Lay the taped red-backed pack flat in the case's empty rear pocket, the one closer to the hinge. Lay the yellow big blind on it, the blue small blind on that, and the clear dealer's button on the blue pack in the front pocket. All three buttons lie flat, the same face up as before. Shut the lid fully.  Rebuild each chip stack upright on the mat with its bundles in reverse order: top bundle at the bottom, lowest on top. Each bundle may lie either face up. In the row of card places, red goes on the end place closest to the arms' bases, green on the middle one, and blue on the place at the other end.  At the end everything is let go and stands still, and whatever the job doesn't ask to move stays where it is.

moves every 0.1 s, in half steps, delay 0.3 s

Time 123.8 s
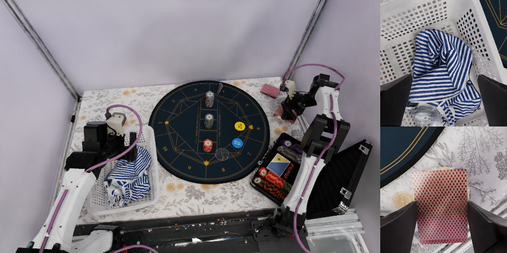C558 R604722408453580538561499579064 L429695349515570570598497482088

R499490492500504502490
R502478484500508502490
R502460456500522502490
R503448430500536502490
R506450400500556502490
R518452391504572500490
R529474382504590498490
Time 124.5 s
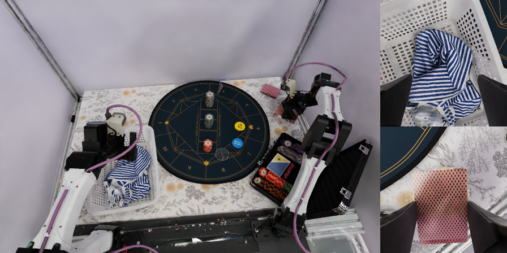C558 R603718405454579540564499577064 L429695349515570570598497482088

R536490379502604498490
R538508379502612498490
R538518379502618498490
R542526377502620498490
